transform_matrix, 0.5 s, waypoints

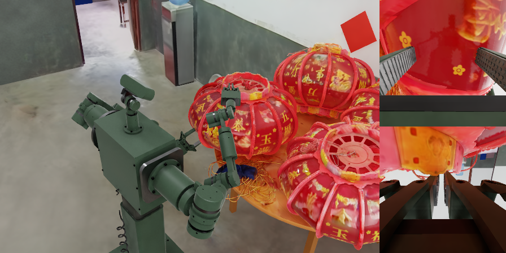R 737 155 429, 71 69 -13, -70 72 -1, 7. L 604 239 138, 82 -30 49, -46 18 87, 85. Base. Head 0 34. Camera -480 -972 1298, 53 63 -56, 77 -64 0
right matrix: -0.089 -0.696 0.712 0.737 -0.099 0.718 0.689 0.155 -0.991 -0.009 -0.133 0.429; gripper: 0.007
left matrix: 0.355 -0.457 0.816 0.604 0.935 0.182 -0.305 0.239 -0.009 0.871 0.492 0.138; gripper: 0.085
base: 0.000 0.000 0.000
head: 0.000 0.588

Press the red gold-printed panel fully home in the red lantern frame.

right matrix: -0.108 -0.697 0.709 0.734 -0.101 0.717 0.690 0.158 -0.989 0.003 -0.148 0.426; gripper: 0.006
left matrix: 0.354 -0.466 0.811 0.601 0.935 0.181 -0.304 0.239 -0.005 0.866 0.500 0.139
base: 0.000 0.000 -0.003
head: 0.001 0.589
